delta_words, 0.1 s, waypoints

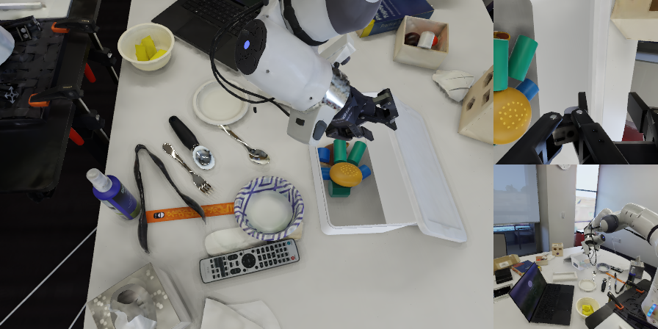R 265 526 344, 77 64 4, 64 -77 4, 44. Camera 689, 0 89 45, 100 0 0

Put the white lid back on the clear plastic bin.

R right 21 down 19 away 2 tipaway 0 open 1
